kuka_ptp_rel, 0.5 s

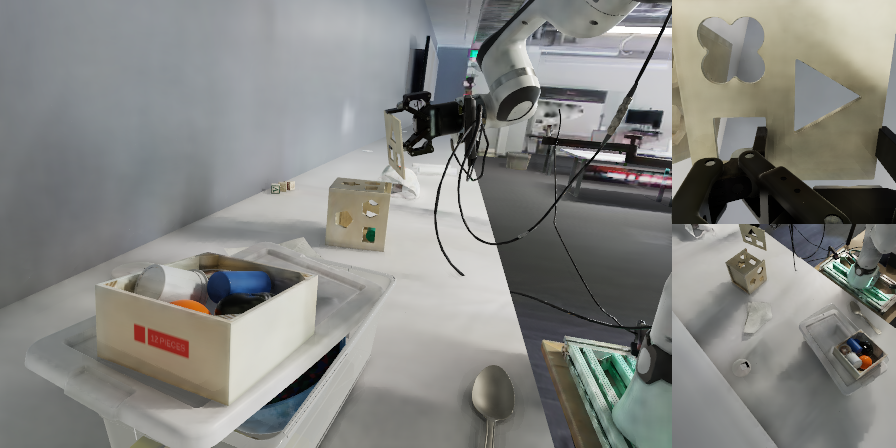R joints -38 9 -24 -116 85 99 -40, 501 -393 274, 88 40 -25, 17 21 96, 79. Camera 354 611 341, 24 -93 -29, -96 -27 7

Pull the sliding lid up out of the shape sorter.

PTP_REL {A1 2.23, A2 4.89, A3 0.33, A4 13.79, A5 -15.50, A6 -4.92, A7 1.21}
GRIP(39.0)
